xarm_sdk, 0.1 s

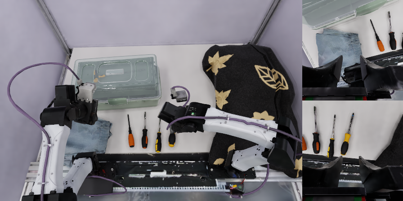R 159 -79 157, 52 3 -85, 13 -99 4, 46. L 188 299 194, 54 -14 -83, -25 -97 0, 45. Camera -175 10 948, 50 4 -86, 1 -100 -4
right.set_servo_cartesian([159.2, -79.4, 156.7, 177.3, -31.6, 8.9])
right.set_gripper_position(459)
left.set_servo_cartesian([187.9, 298.6, 193.7, 179.9, -34.1, -14.4])
left.set_gripper_position(450)

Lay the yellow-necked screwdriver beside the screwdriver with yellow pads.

right.set_servo_cartesian([157.6, -79.6, 162.0, 177.8, -31.1, 9.4])
right.set_gripper_position(468)
left.set_servo_cartesian([188.0, 298.6, 193.9, 180.0, -34.1, -14.4])
left.set_gripper_position(454)
